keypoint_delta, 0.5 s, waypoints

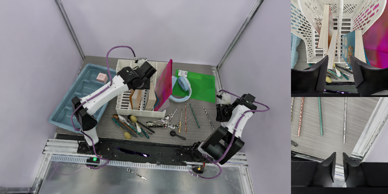R 451 834 355, -11 91 39, 97 1 23, 17. L -15 707 505, 6 74 67, 100 -3 -5, 52. Camera 978, 1 86 51, 100 -2 0

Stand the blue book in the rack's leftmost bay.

R500500500496500499504500501 L554531509474498513483492501
